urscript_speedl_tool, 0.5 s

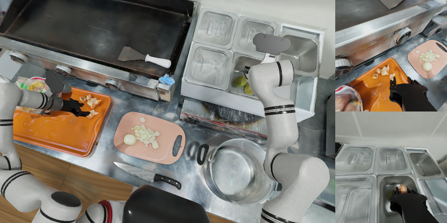R 340 614 404, 30 78 55, 93 -11 -35, 30. L -377 763 305, 28 93 23, 65 -1 -76, 47. Camera 901, 0 93 36, 100 0 0

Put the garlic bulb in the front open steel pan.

speedl(in_tool([-0.013, 0.004, 0.050, -0.07, 0.02, 0.02]), a=5) # right
rq_move(159) # right
speedl(in_tool([-0.033, -0.028, 0.023, 0.03, -0.18, -0.14]), a=5) # left
rq_move(64) # left
